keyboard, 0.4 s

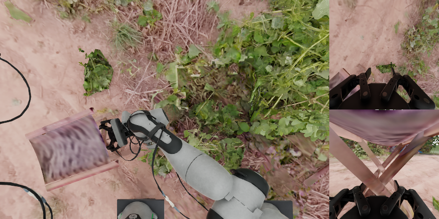R -341 897 -122, -92 18 -34, -35 -2 94, 89. L -541 562 152, -10 97 24, 35 -19 92, 70. Camera 1055, -3 100 3, 100 3 0

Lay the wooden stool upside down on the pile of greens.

R> d1 x71
